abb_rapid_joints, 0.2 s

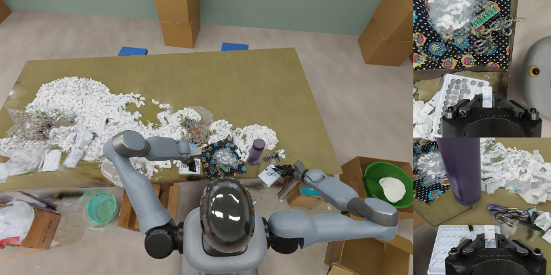R joints -12 4 -62 96 63 0 -18, 424 -379 33, 53 42 -74, 62 -78 0, 18. L joints 123 67 -57 -102 -82 23 18, 423 117 66, 2 -17 -99, -99 -13 0, 17. Camera -86 41 1325, 50 0 -86, -4 -100 -2
T_ROB_R: MoveAbsJ [-11.5,3.5,-61.9,95.9,62.8,-0.3,-17.6], vmax, fine, tool0;
T_ROB_R: g_MoveTo 18.3;
T_ROB_L: MoveAbsJ [123.5,66.7,-57.2,-102.4,-82.0,23.4,18.0], vmax, fine, tool0;
T_ROB_L: g_MoveTo 17.5;

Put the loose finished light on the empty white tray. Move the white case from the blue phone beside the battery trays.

T_ROB_R: g_MoveTo 11.2;
T_ROB_L: MoveAbsJ [122.6,68.4,-55.1,-103.6,-74.6,18.5,21.2], vmax, fine, tool0;
T_ROB_L: g_MoveTo 11.1;
